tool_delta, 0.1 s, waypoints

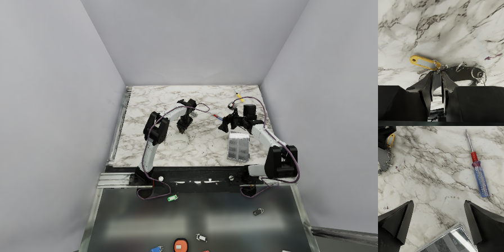R 232 832 494, -65 57 50, 70 20 68, 84. L -45 930 491, 0 100 -1, 82 -1 -57, 10. Camera 952, 0 87 50, 100 0 0

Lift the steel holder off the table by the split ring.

R500500500 L500500500500500499490
